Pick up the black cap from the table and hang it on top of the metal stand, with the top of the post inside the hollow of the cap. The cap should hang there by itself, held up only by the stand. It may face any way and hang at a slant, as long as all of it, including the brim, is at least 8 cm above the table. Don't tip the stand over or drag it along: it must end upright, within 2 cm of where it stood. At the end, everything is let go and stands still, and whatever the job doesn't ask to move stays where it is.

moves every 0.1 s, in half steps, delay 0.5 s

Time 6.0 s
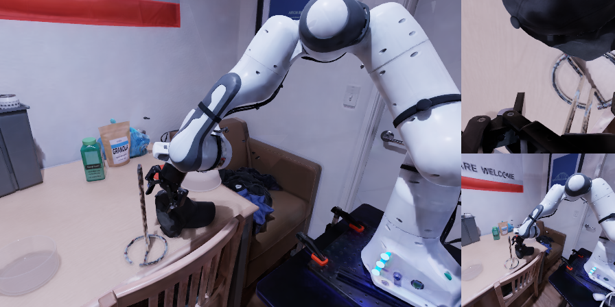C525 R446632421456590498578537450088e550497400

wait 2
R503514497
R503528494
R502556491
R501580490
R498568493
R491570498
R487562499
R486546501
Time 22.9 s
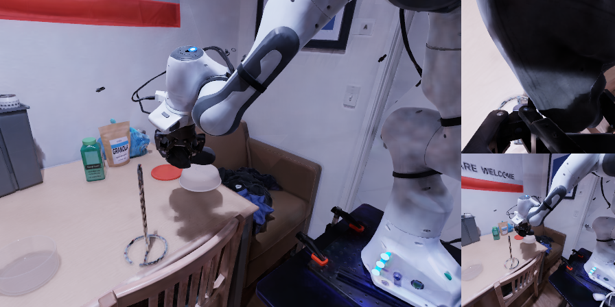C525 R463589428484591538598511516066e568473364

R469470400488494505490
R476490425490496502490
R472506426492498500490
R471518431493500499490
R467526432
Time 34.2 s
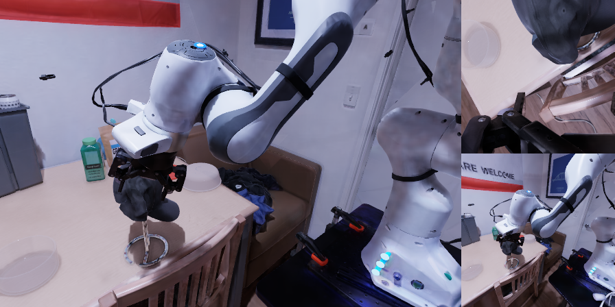C525 R453588370464590522593533519087e575469357

R494502500
R494502500
R494502500
R494502500
R494502500
R494502500
R494502500
R494500500
R494500500
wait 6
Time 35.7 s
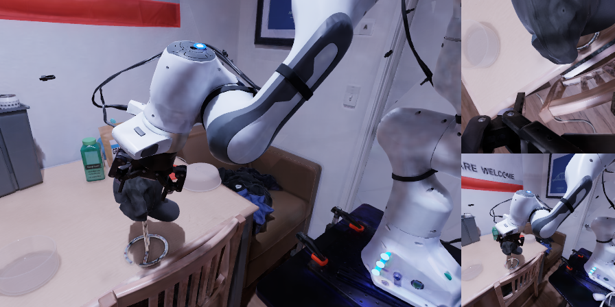C525 R453588370464590522593533519087e575470357

hold
hold
hold
hold
hold
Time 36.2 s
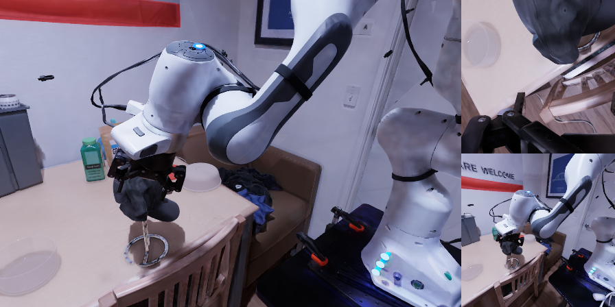C525 R453588370464590523593533519087e575470356

hold
hold
hold
hold
hold
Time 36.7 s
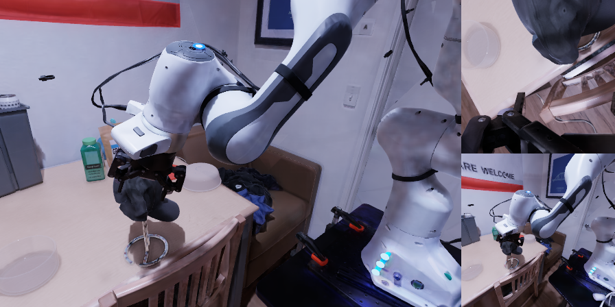C525 R453588370464590522593533519087e575470357

done
